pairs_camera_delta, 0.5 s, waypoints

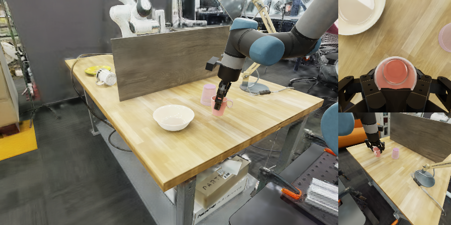R 193 -36 795, -15 83 54, 40 -45 80, 55. Camera 441, -2 -87 -49

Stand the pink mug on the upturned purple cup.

position x=-2 y=-70 z=-5 rotation rx=+0.5 ry=-0.1 rz=+0.1 grip=-40
